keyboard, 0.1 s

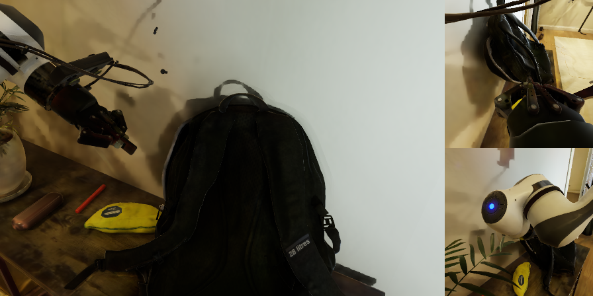R -183 292 528, 78 59 -21, -28 2 -96, 0. Camera 546, 2 48 88, 100 -3 0

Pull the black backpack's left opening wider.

> d1 f3 w2 k1 q1
